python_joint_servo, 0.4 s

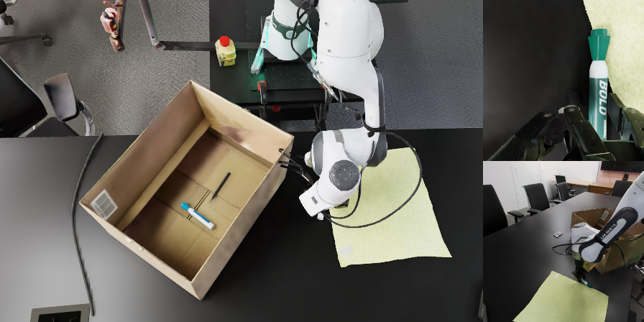R joints 7 46 -1 -107 6 143 16, 570 78 15, -18 3 -98, 25 97 -2, 33. Camera 1000 -174 1149, -46 0 -89, 2 100 -1
arm.servo_j([0.126, 0.805, -0.011, -1.861, 0.113, 2.500, 0.287])
arm.gripper.move(0.033)

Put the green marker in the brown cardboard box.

arm.servo_j([0.125, 0.811, -0.006, -1.864, 0.119, 2.537, 0.283])
